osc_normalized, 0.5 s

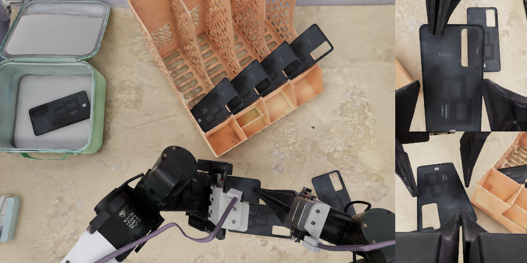R 249 -104 168, 37 90 -22, 93 -36 10, 2. L 242 -43 139, -9 -83 -55, -99 11 0, 76. Camera 299 1 713, 13 2 -99, -1 -100 -2

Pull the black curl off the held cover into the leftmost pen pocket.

[-0.031, -0.009, 0.141, -0.012, 0.012, 0.022, 1.00, -0.008, 0.012, -0.001, 0.001, -0.004, 0.001, -0.36]
